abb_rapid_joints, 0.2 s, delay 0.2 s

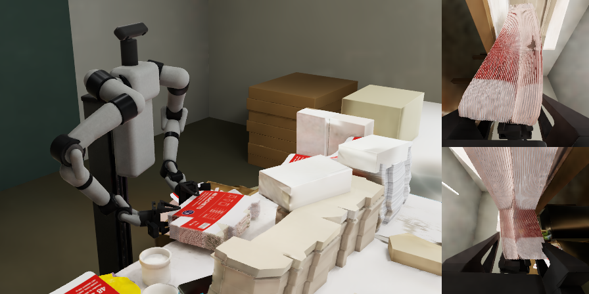R joints 18 74 -61 -113 119 -26 -61, 225 -139 33, 87 50 -1, -1 0 -100, 61. L joints 15 52 -64 -107 100 -26 -39, 246 -14 34, 78 -63 -1, 1 0 100, 62. Camera 928 -1587 881, -33 88 -34, 94 35 0
T_ROB_R: MoveAbsJ [18.2,74.1,-60.6,-112.8,119.0,-25.6,-60.7], vmax, fine, tool0;
T_ROB_R: g_MoveTo 61.3;
T_ROB_L: MoveAbsJ [15.0,51.9,-64.4,-107.5,100.4,-25.6,-39.5], vmax, fine, tool0;
T_ROB_L: g_MoveTo 61.9;

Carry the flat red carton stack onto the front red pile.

T_ROB_R: MoveAbsJ [17.3,75.2,-61.0,-114.4,119.2,-26.2,-60.8], vmax, fine, tool0;
T_ROB_R: g_MoveTo 20.6;
T_ROB_L: MoveAbsJ [14.4,52.4,-64.6,-109.0,99.9,-26.1,-38.8], vmax, fine, tool0;
T_ROB_L: g_MoveTo 20.8;
